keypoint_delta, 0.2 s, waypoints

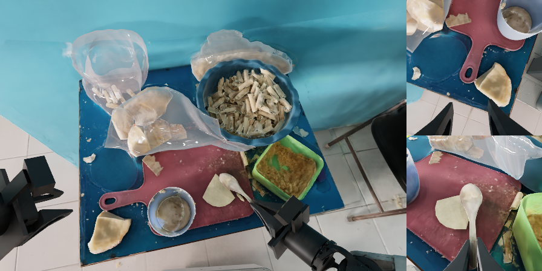R 128 530 74, -61 48 63, 72 0 70, 8. L -228 427 60, 41 87 27, 55 1 -84, 35. Camera 581, 3 91 40, 100 -3 0

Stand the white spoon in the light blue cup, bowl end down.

R496468509504520486495520481 L500500500503500496498500504
